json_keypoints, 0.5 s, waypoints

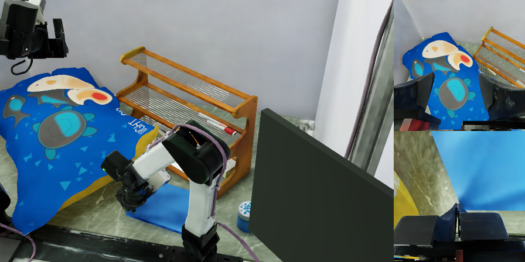R 149 -39 26, 48 18 -86, -46 -78 -42, 0. L 296 199 456, 95 10 -30, 13 -99 5, 88. Camera -710 -437 1030, 77 17 -61, 21 -98 0
{"right": {"points": [90.9, -60.5, 129.0, 153.3, -31.5, 30.1, 144.1, -47.2, 21.7]}, "left": {"points": [182.0, 186.7, 493.0, 302.3, 145.9, 459.2, 288.8, 252.4, 453.5]}}

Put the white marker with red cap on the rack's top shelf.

{"right": {"points": [88.7, -73.0, 124.0, 150.7, -48.3, 23.7, 141.1, -64.1, 16.0]}, "left": {"points": [182.0, 186.8, 493.1, 302.4, 146.1, 459.4, 288.8, 252.6, 453.7]}}
